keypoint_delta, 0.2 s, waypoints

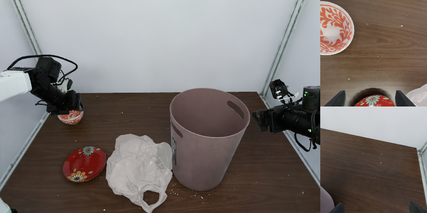R 344 431 498, -19 46 87, 96 -9 26, 82. L -335 503 599, 19 87 45, 97 -24 4, 59. Camera 661, 0 63 78, 100 1 0

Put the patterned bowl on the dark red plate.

R503497499493490498476471513 L467503520492504497502503490
